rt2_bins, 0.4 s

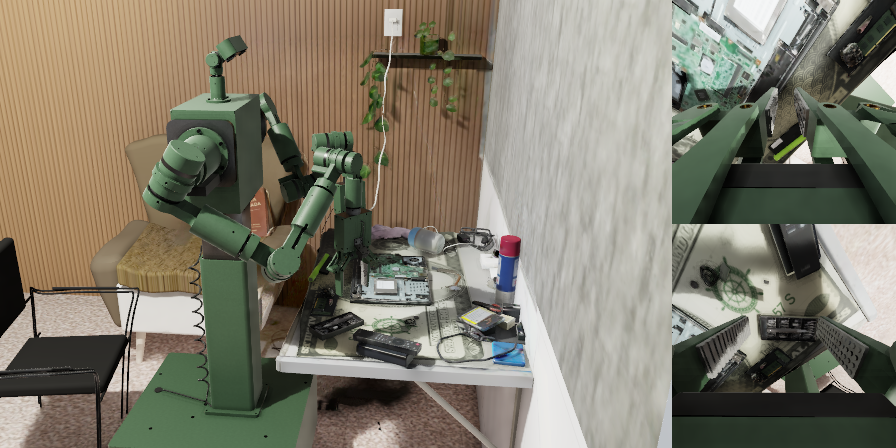R 404 -254 133, 0 0 -100, -71 -71 0, 79. L 373 84 111, 4 -5 -100, -80 -61 0, 21. Camera 516 -1776 874, -10 93 -34, 99 10 0

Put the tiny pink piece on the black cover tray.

0 128 128 128 128 128 128 16 144 188 147 130 130 189 187
